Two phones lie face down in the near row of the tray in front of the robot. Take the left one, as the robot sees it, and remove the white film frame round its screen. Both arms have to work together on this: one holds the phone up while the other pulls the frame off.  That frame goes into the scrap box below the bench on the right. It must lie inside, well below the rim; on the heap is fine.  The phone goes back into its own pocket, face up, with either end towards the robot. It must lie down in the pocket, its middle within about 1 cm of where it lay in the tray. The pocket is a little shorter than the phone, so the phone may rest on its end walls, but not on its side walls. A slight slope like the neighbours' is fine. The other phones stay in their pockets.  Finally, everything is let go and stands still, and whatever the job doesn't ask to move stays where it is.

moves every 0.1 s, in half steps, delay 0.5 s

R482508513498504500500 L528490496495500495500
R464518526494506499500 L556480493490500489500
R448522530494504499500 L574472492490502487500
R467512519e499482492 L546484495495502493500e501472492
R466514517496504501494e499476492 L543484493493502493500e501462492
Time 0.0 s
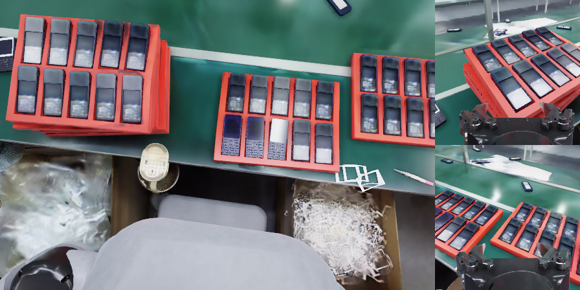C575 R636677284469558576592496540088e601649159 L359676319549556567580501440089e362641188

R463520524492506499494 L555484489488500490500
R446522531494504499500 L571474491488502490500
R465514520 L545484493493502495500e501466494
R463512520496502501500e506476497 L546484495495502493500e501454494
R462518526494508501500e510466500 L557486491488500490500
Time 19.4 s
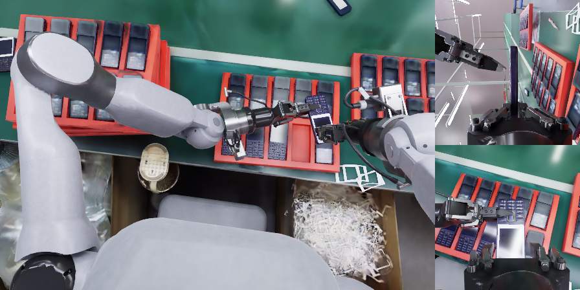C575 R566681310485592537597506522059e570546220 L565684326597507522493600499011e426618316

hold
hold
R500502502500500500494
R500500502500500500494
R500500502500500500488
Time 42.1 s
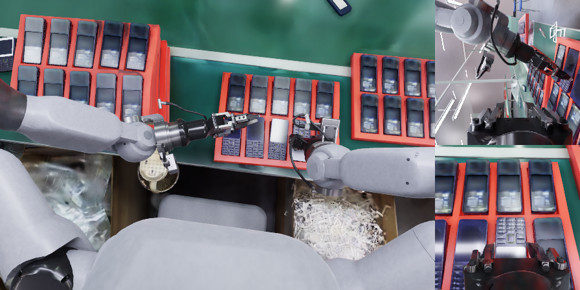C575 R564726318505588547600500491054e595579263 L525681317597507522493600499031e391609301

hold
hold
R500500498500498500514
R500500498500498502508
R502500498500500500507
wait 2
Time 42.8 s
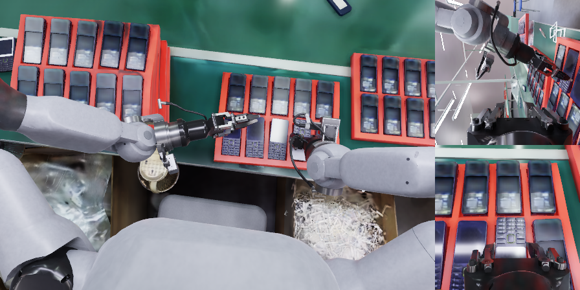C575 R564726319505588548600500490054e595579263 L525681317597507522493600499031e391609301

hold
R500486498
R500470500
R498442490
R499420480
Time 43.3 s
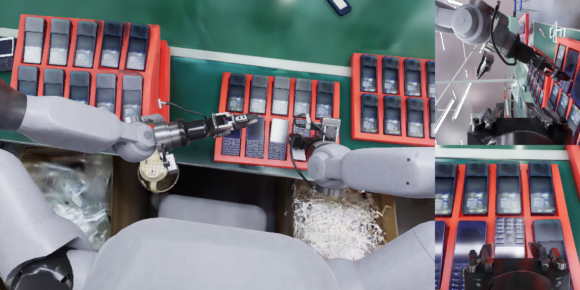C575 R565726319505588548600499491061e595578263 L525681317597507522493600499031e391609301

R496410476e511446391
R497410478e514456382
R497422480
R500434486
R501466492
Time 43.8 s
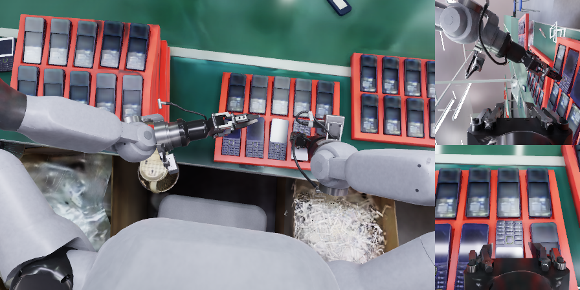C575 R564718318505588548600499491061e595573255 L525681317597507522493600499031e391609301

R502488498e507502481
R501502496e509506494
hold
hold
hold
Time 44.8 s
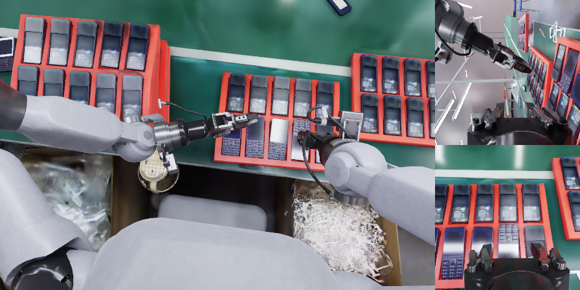C575 R564699312505588548600500491061e596563231 L525681317597507522493600499031e391609301

hold
hold
hold
hold
hold
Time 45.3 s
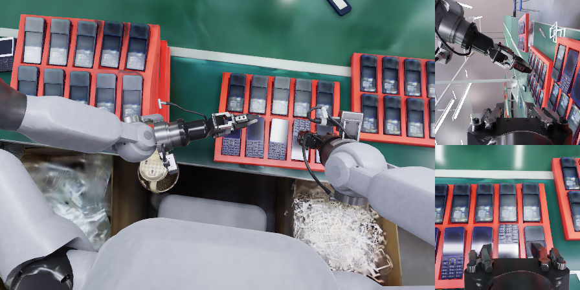C575 R564699312505588548600500491061e596563231 L525681317597507522493600499031e391609301

done
